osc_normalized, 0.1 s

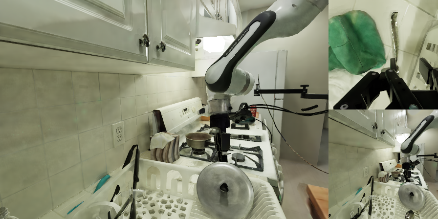R 439 -54 120, -16 34 -93, -36 85 38, 40. Camera 362 529 401, 47 -87 -17, -88 -48 -2

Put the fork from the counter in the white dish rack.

[0.000, 0.000, 0.000, 0.000, 0.000, 0.000, 0.11]
